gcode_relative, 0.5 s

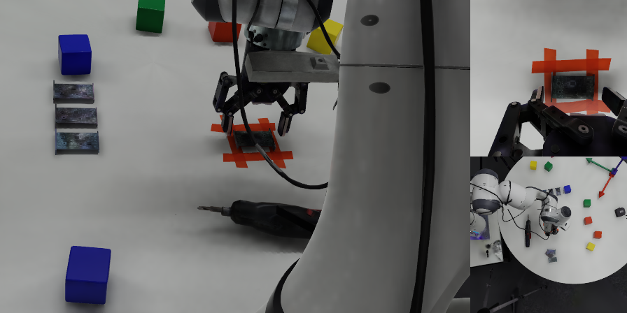R 566 -103 12, -24 0 -97, 0 100 0, 84. Camera -121 205 701, 65 -27 -71, -19 -96 20

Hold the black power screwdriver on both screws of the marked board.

G91 G1 X-3.6 Y-0.1 Z43.9 A0.6 B0.3 C-1.6 S84.3
